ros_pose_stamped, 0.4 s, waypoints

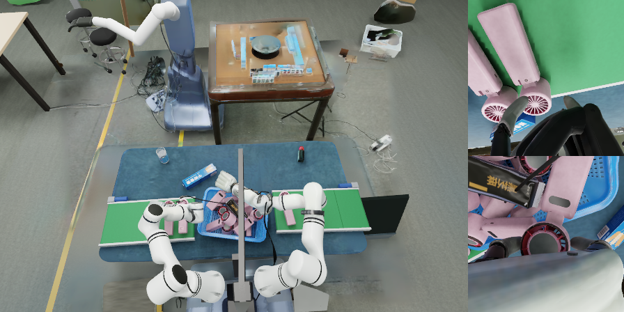R 458 19 199, 21 -14 -97, 56 83 0, 60, tips -1 87 131, -12 135 155, -14 79 84, -31 80 76, -48 86 70. L 389 376 116, 42 -6 -91, 26 96 6, 48, tips 16 86 130, 34 131 146, 27 79 92, 41 82 81, 57 89 63. Camera -125 12 1394, 54 -3 -84, -8 -100 -2
right_pose: {position: {x: 0.4581, y: 0.0187, z: 0.1986}, orientation: {x: 0.293, y: 0.948, z: -0.037, w: 0.121}}
right_gripper: {position: 0.0605}
right_thumb: {thumb_x: -0.0006, thumb_y: 0.0871, thumb_z: 0.1313}
right_index: {index_x: -0.0124, index_y: 0.1350, index_z: 0.1551}
right_middle: {middle_x: -0.0142, middle_y: 0.0794, middle_z: 0.0839}
right_ring: {ring_x: -0.0309, ring_y: 0.0800, ring_z: 0.0760}
right_little: {little_x: -0.0479, little_y: 0.0856, little_z: 0.0697}
left_pose: {position: {x: 0.3890, y: 0.3758, z: 0.1157}, orientation: {x: 0.136, y: 0.966, z: -0.001, w: 0.218}}
left_gripper: {position: 0.0476}
left_thumb: {thumb_x: 0.0160, thumb_y: 0.0858, thumb_z: 0.1303}
left_index: {index_x: 0.0339, index_y: 0.1315, index_z: 0.1462}
left_middle: {middle_x: 0.0274, middle_y: 0.0788, middle_z: 0.0924}
left_ring: {ring_x: 0.0412, ring_y: 0.0817, ring_z: 0.0805}
left_little: {little_x: 0.0571, little_y: 0.0891, little_z: 0.0633}

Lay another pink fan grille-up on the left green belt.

right_pose: {position: {x: 0.4501, y: 0.0188, z: 0.2076}, orientation: {x: 0.303, y: 0.938, z: 0.016, w: 0.170}}
right_gripper: {position: 0.0153}
right_index: {index_x: -0.0124, index_y: 0.1349, index_z: 0.1551}
left_pose: {position: {x: 0.3952, y: 0.3727, z: 0.1196}, orientation: {x: 0.204, y: 0.960, z: -0.062, w: 0.180}}
left_gripper: {position: 0.0709}
left_thumb: {thumb_x: 0.0172, thumb_y: 0.0815, thumb_z: 0.1340}
left_index: {index_x: 0.0335, index_y: 0.1375, index_z: 0.1465}
